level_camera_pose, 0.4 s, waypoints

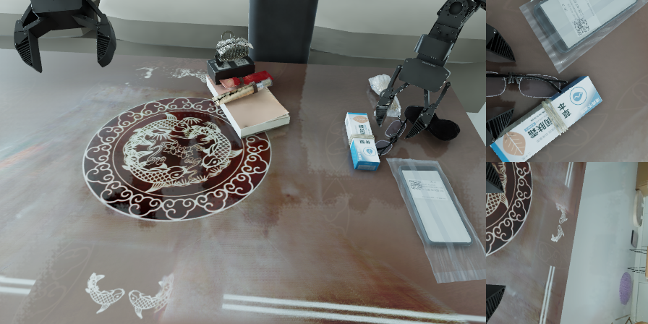R -277 302 453, 15 58 -80, -98 0 -18, 94. L 324 467 511, -27 90 -34, -79 0 62, 53. Camera 493, 0 75 66, 100 -1 0
R431576363515558420402500482094 L581617378473590466421500562053

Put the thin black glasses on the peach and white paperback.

L580619377473590466421500562053
